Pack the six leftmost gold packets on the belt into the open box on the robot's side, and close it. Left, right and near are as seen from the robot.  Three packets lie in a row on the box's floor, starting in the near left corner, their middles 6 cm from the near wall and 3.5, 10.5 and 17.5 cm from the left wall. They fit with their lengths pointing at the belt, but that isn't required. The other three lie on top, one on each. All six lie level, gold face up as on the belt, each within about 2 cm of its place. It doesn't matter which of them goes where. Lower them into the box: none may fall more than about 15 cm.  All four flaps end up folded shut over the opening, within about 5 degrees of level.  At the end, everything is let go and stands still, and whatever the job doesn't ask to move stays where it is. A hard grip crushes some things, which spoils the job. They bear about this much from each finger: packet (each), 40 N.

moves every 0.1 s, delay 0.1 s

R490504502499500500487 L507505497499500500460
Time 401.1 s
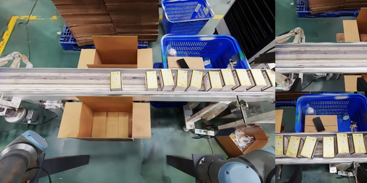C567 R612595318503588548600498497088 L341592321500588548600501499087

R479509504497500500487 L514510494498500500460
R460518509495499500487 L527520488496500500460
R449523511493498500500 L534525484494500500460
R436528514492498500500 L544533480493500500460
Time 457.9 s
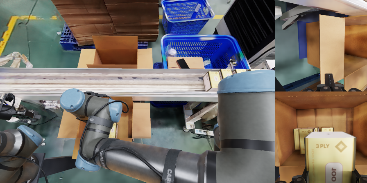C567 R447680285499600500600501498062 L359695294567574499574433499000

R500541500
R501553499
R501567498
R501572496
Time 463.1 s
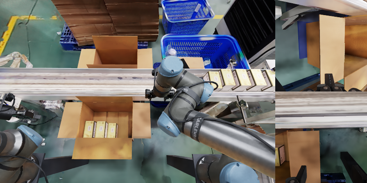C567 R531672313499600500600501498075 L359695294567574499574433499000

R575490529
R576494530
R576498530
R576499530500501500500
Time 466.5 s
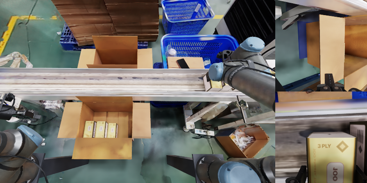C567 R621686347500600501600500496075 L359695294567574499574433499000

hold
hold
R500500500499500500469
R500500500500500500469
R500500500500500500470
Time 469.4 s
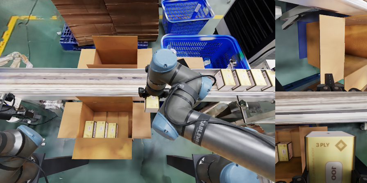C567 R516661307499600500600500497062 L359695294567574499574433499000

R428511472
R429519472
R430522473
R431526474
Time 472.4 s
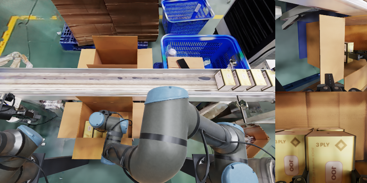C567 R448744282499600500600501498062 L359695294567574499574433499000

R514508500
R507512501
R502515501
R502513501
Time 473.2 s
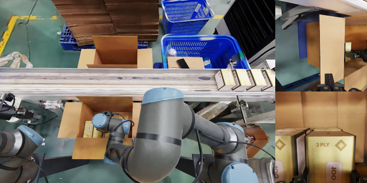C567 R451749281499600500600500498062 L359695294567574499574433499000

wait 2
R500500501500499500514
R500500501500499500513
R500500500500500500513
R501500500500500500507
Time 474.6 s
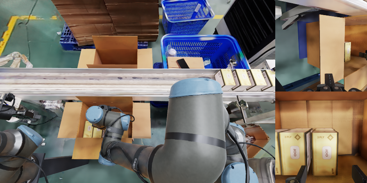C567 R452720284500600500600500499075 L359695294567574499574433499000

R506421513
R505420513
R505427512
R504434511
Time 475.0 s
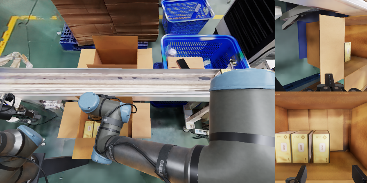C567 R455692289500600500600500499075 L359695294567574499574433499000

R503451508
R502463506
R501482503
R500491501
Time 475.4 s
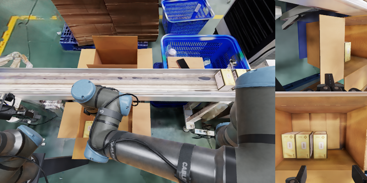C567 R456676291500600500600500499075 L359695294567574499574433499000

hold
hold
R512500500501500502460 L501503500
R523501500501500504460 L502507500500500499500
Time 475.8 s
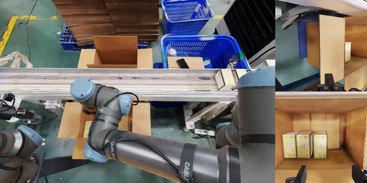C567 R456675292499600500600501499075 L359695294567574499574433499000

R546503501501500509460 L504512500500500498500
R558504502500500512460 L505515500500500497500
R573505502500500514460 L506519500500500497500
R576505502500500515466 L507522500500500497500
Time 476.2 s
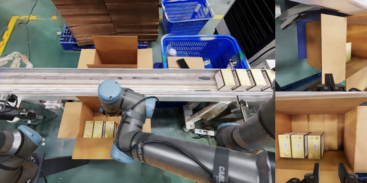C567 R473676292488599501599512499029 L360699294569573499573431499000

R579509501500500516476 L509526500500500496500
R578512501500501518491 L510528499500500495500
R577518501500501519500 L511532499500500495500
R576522501500500521500 L512533499500500495500
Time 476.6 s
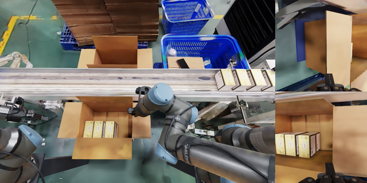C567 R501680292468595501595532499000 L363709294572569499569428499000

R571532500500500523500 L512532500500500495500
R568539500500500525500 L513530500500501495500
R551551500499500522500 L514525500500501497500
R530539500499500514500 L510515500
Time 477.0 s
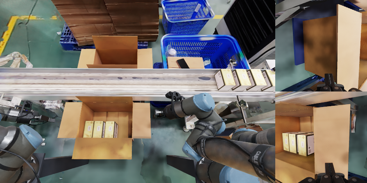C567 R526692292442581502581558499000 L367720294576565499565424499000

R520548499499500514500 L511511500
R509557499500500513500 L512510500
R504580498500500514500 L516512499
R484567498500500509500 L516510499
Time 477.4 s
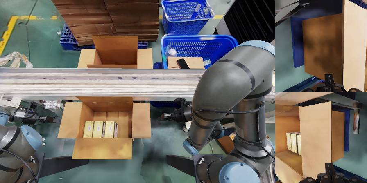C567 R533711292428569502569572499000 L371725294576565498565424498000

R476551499500500505500 L516510499
R468533499 L515510500
R469527499 L514510500
R475503499 L513495500
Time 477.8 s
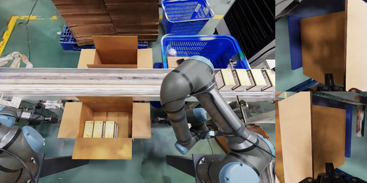C567 R524729292423564502564577499000 L377728294576565498565424498000

R483484500 L513481500
R488463500 L512464500
R489456500500500499500 L512459500500500501500
R487449499500500497500 L516452500500500504500
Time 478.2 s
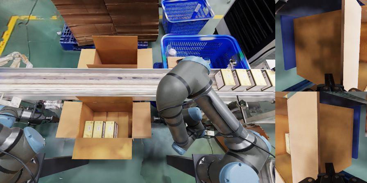C567 R518723292424565502565576499000 L381721294576564498564424499000

R485446500500500495500 L519450500500500506500
R475448499500500493500 L529453500500500508500
R467453500500500492500 L535459500500499509500
R456464499500500490500 L546470500500500511500
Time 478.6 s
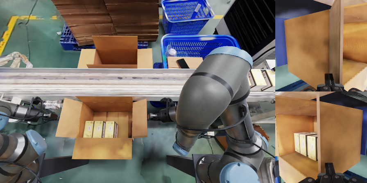C567 R511704292428570501570572499000 L389704293571570498570429499000

R451472500500500488500 L550477500500500512500
R445486499500500487500 L554491500500500513500
R443494499500499487500 L555499500500499513500
R445511499500499487500 L553515499500500513500
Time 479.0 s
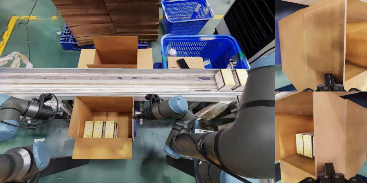C567 R493696292440580501580560498000 L407697293559580499580441499000

R447519500500500487500 L550523499499500513500
R454532500500500489500 L544534499499500511500
R458537499500500490500 L539537500500500509500
R472539499500500493500 L527537500500500506500
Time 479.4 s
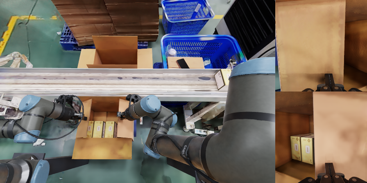C567 R475703293452588501588548499000 L425705293547589499589453499000

R480536499500500495500 L518534500500500504500
R492527499 L507524500
R495519499 L503517499
R499510499 L500508500
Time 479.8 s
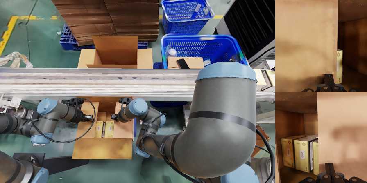C567 R468715293457591501591543499000 L431717293542591499591458499000

R499506500 L500506500
R500502500 L500503500
hold
R500500500 L500500500
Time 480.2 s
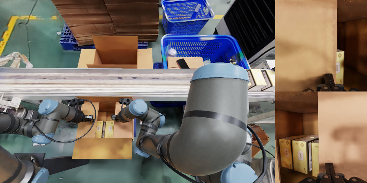C567 R468717293457590501590543499000 L431718293542591499591458499000

L500500500
hold
hold
hold
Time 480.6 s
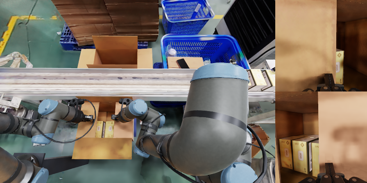C567 R468717293457590501590543499000 L431718293542591499591458499000

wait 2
R499501500 L501501500
R499502500 L501502500
R499502500 L501502500
R499501500 L501502500
hold
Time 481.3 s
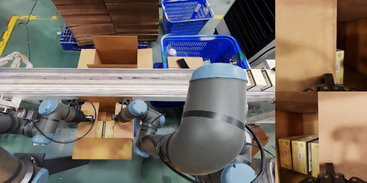C567 R468718293458591501591542499000 L431718292542591499591458499000

R498501500 L501502501
R499502500 L500501500
R499502500 L500503501
R500500500 L500500500
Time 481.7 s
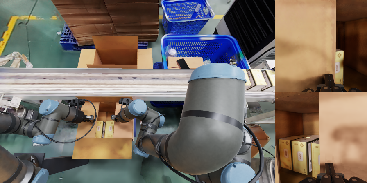C567 R467718293457591501590543499000 L431718292542591499591458499000

L500500500
L500497499
L500499501
hold
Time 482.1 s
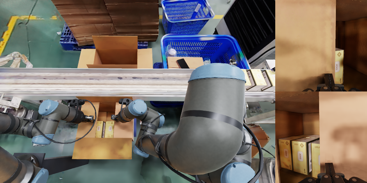C567 R467718293457591501590543499000 L431718292542591499591458499000

hold
hold
hold
R502483494500500497500 L497481502500498503534
R505466488501500494500 L494463503500496505534
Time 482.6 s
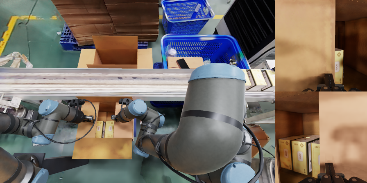C567 R468718293458591500591542499000 L431718292542591499591458499001

R507454467507501491500 L492449510500484506532
R509457451513503488500 L492452514499474506519
R509473432520504488500 L493461518499465504507
R508486427523504488500 L494469518499465503500
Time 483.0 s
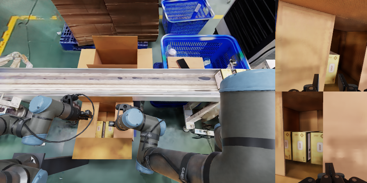C567 R470704280470595511595530500000 L428702296535594506591465520034

R508497422525504489500 L494479516499464501500
R507495423525504489500 L494481516500465501500
R508495422526504489500 L494483516500464501500
R507495422525504489500 L495483517500465501500
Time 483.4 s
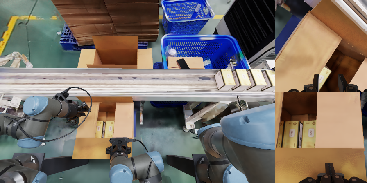C567 R473702252486590541599514502000 L426694302527594519574467558034

R506511429526504491500 L495484517499464500500
R506528438526504491500 L495485516500465500500
R503550471521503495500 L495486517500464500500
R501558498514501498500 L495487518500464501500
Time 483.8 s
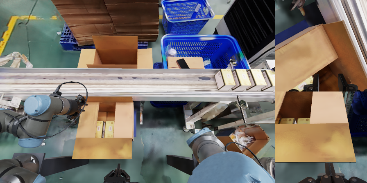C567 R475707228499573568600501500000 L424688308515595528541468585034

R500551526506500500500 L495495525499467501500
R500535531 L496502529499470501500
R500508531 L498511527499482500500
R501492525 L499513521500492500500
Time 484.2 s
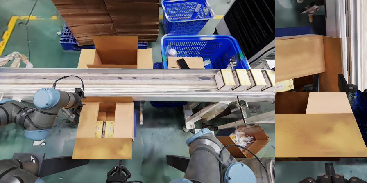C567 R475723235500567574600500499000 L422687317502595531505469595034

R500472519499500500500 L500510511
R499463516497500500500 L500504505
R499454519493500501500
R500451523490500500500
